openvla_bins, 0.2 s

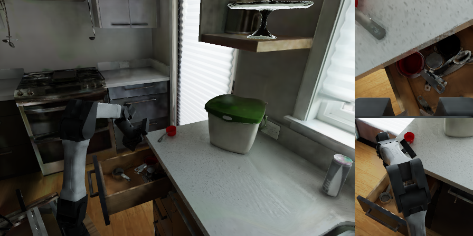R -229 155 1060, 38 71 60, 2 64 -77, 18. Camera 603, 1 -90 -44

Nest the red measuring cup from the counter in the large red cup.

145 115 133 131 119 105 81
